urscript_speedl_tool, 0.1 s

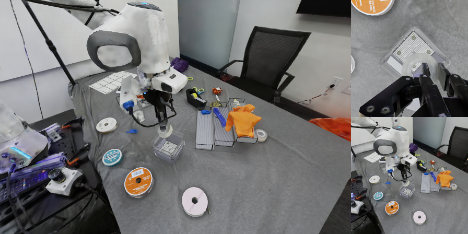R -69 372 369, -2 100 0, -22 0 98, 20. Camera 537, -4 68 74, 100 6 0

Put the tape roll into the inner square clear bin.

speedl(in_tool([-0.013, -0.022, 0.017, 0.00, -0.03, -0.03]), a=5)
rq_move(254)
